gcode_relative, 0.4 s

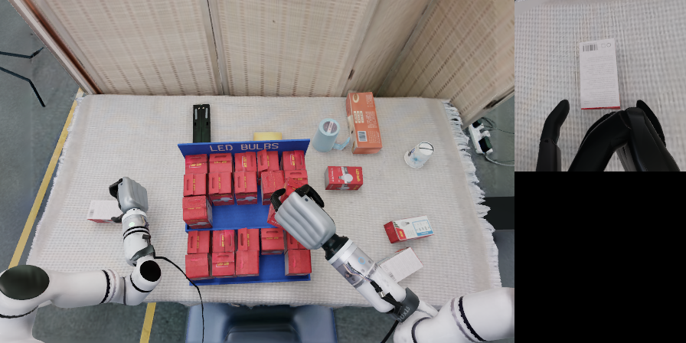R 408 -91 281, 48 6 -87, 36 90 26, 55, tips -35 90 124, -48 136 136, -41 83 78, -53 81 63, -67 76 50. L 452 396 95, -8 51 -85, 99 -9 -14, 81, tips 33 78 133, 49 145 142, 41 79 82, 51 81 63, 66 81 50. Camera 217 -2 872, 40 0 -92, -1 -100 0

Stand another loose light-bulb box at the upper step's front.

T1 G91 G1 X-3.1 Y75.5 Z19.6 A-16.0 B-16.0 C15.1 S37.0
T2 G91 G1 X-2.4 Y8.1 Z-6.5 A-0.1 B1.1 C2.8 S87.7
